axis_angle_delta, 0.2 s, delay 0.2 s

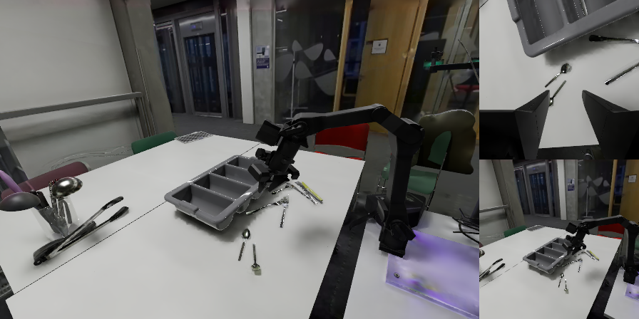R 373 140 210, 38 19 -91, -30 -90 -31, 42. Camera 75 676 593, 55 -73 -40, -82 -58 -5

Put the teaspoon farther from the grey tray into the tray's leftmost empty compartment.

position: 1.0 6.6 -10.6; rotation: 0.04 0.72 -0.69 30.3; gripper: 4.3
